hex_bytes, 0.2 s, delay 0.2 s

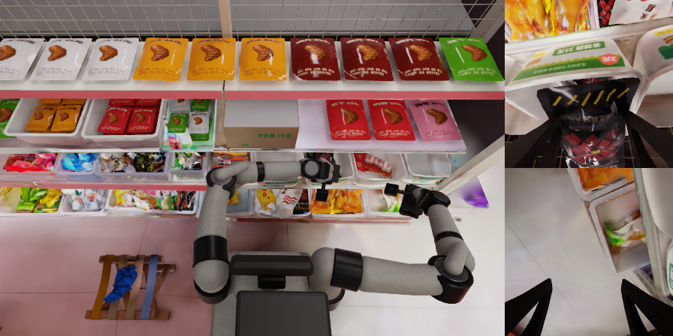R 577 1052 395, 4 99 11, 41 -12 90, 69. L 263 1014 523, 10 89 45, -98 2 18, 65. Camera 1592, -1 88 47, 100 1 0

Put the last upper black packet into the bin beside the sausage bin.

80080080080080080039F7B07F291B7B776077FBB5
